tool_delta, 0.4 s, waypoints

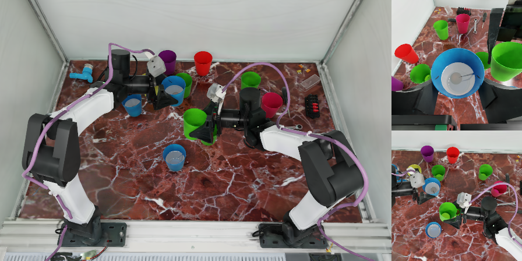R 3 754 478, -97 18 18, -21 -18 -96, 69. L -70 717 582, 94 26 24, 24 3 -97, 70. Camera 923, 0 86 52, 100 -1 0

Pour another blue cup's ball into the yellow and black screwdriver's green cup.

R495514497495498495496 L502527503491500498496
